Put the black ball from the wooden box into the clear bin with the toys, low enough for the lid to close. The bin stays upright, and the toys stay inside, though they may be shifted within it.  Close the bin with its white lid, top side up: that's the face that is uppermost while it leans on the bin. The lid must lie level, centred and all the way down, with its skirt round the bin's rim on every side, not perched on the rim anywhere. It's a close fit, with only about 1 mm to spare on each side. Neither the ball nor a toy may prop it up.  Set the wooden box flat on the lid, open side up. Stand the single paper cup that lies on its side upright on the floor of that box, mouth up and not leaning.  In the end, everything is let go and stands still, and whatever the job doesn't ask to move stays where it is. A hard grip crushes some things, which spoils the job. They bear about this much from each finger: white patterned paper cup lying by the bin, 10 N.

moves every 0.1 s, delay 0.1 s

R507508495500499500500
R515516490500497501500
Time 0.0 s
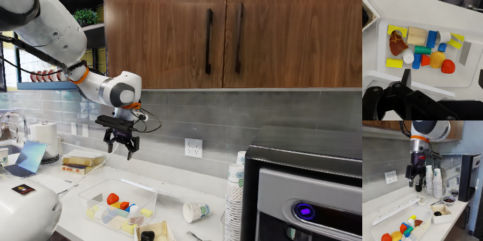C507 R436565435481598508406480527089e420466318

R531532482500493502500
R544545475501489503500
R555556471501484504480
R559562469501481506480
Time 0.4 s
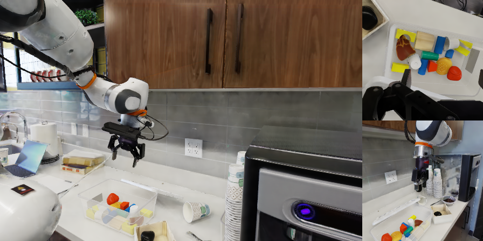C507 R447575428479598505404478518086e423466321

R560565471501478507484
R560566474501475508493
R558567477501473509500
R556567480500471509500
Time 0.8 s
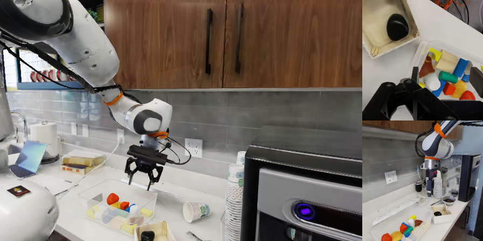C507 R462592419473596499404473499069e429467330

R547563487499473508500
R539560491499475508500
R521550497499480506500
R508540500499485505500
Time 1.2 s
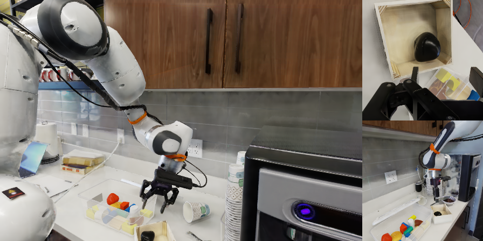C507 R476613411467594489410465473069e440473346

R502524503500491503500
R501510505501495502500
R502501506502497501500
R502497506503498501500
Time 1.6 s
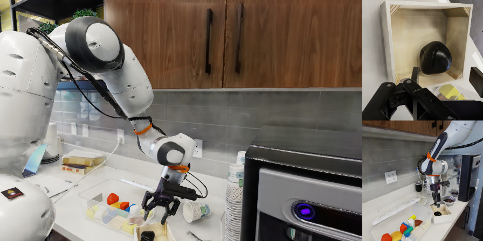C507 R476620411465592484413462468069e444477353

R502497505
R501498504
R501498503
R500498502
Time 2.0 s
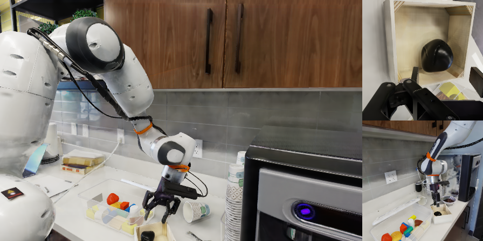C507 R476619412465593485414462466069e444477353

hold
hold
hold
hold
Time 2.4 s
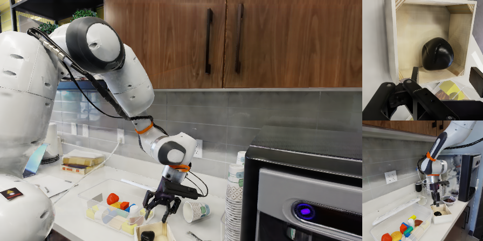C507 R477619412465593486414462465069e444477353

hold
R497507498
R495515497
R492523496
R491529494
R491532493
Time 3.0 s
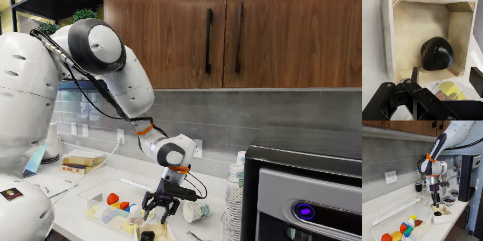C507 R475622412464592486414461466069e445478355

R491532493
R492529494
R493527494
R494523495
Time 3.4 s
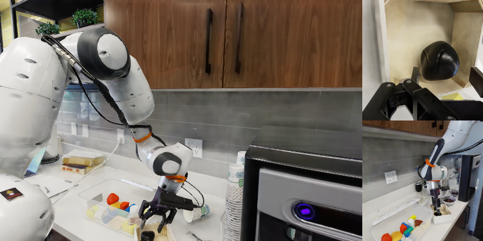C507 R472630411464592486415461466069e446480358

R495520495
R497514496
R497514496
R497514495
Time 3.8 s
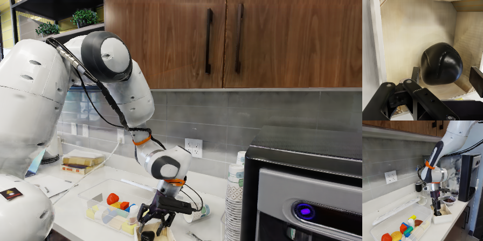C507 R471632411464592486414461466069e446481359

R497514495
R497514495500499498460
R497514495500499498460
R497513495499499499460
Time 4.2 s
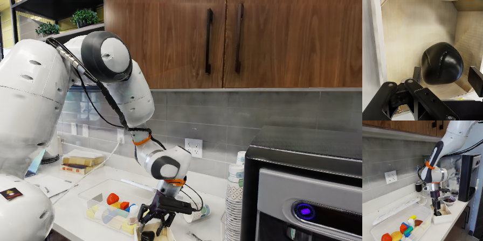C507 R472632411464592487414462466062e446481359

R496512494499499499460
R498509495499500499460
R499508496499500499460
R499507496499500499460
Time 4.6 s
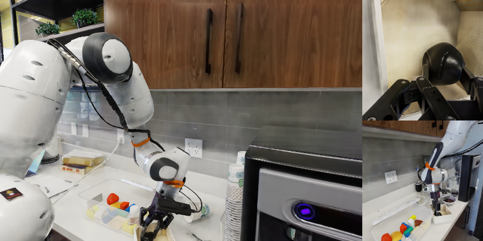C507 R471633411465593487414462465044e446481359

R499507496499500499460
R499507496
R499507496
R499507496
R499507496
R499507496
R499507496
R499507496
R499507496
R499507496
R499507496
R499507496
R499507496
R499507496
R499507496
R499507496
R499507496
R499507496
R502495495
R505483494
R510466492
R516449490499502498490
R517424496501507494490
